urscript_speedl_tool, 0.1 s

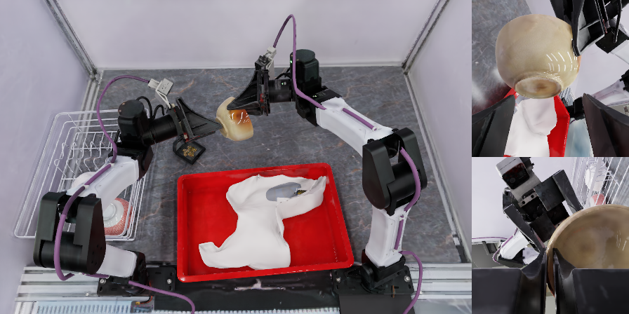R -30 683 524, -99 12 4, 12 99 3, 7. L -84 716 486, 90 8 44, 28 -86 -42, 75. Camera 957, -3 87 48, 100 3 0

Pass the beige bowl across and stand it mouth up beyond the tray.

speedl(in_tool([0.030, 0.055, 0.015, -0.60, 0.08, -0.33]), a=5) # right
rq_move(255) # right
speedl(in_tool([-0.010, -0.028, -0.050, 0.51, 0.05, 0.18]), a=5) # left
rq_move(29) # left
